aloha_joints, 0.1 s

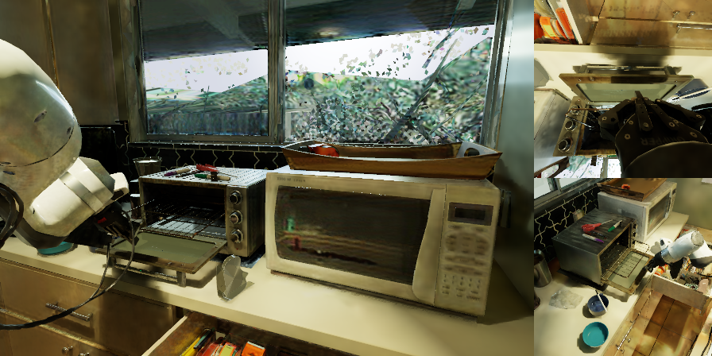R joints -95 48 102 -147 -99 143 68, 536 95 120, 61 9 -79, -14 99 0, 0. Camera 32 -610 437, 86 48 -18, 49 -87 -1
[-1.661, 0.836, 1.774, -2.558, -1.726, 2.503, 1.184, 0.00]

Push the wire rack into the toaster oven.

[-1.658, 0.838, 1.767, -2.552, -1.724, 2.507, 1.178, 0.00]
